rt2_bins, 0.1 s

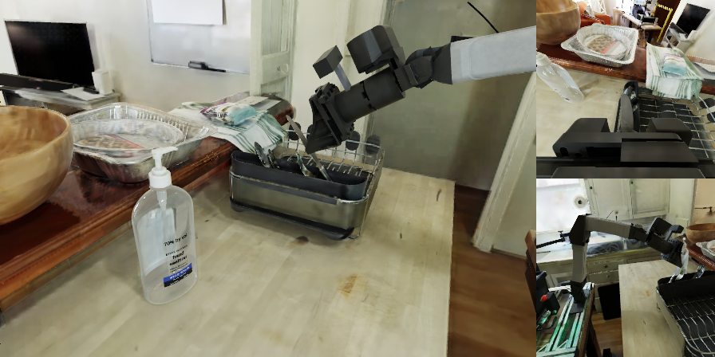R 522 -70 214, 83 3 -56, 12 -98 13, 17. Camera 319 549 458, 39 -81 -44, -89 -45 3

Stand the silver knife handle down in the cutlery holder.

0 128 128 128 128 128 128 255
